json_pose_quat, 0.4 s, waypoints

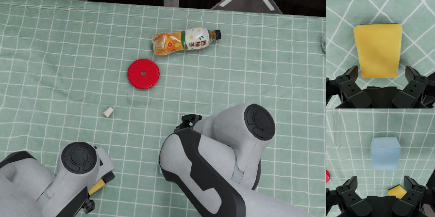R 385 9 143, -3 41 -91, -100 -3 2, 85. L 262 270 30, -15 21 -96, -76 -64 -2, 85. Camera 217 26 1088, 27 3 -96, 11 -99 0
{"right": {"position": [0.385, 0.009, 0.143], "rotation": [0.140, -0.701, 0.682, 0.157], "gripper": 0.085}, "left": {"position": [0.262, 0.270, 0.030], "rotation": [0.065, -0.899, 0.416, 0.116], "gripper": 0.085}}

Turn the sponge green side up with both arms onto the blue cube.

{"right": {"position": [0.394, -0.010, 0.178], "rotation": [0.266, -0.664, 0.641, 0.278]}, "left": {"position": [0.271, 0.267, 0.018], "rotation": [0.054, -0.901, 0.414, 0.120], "gripper": 0.045}}
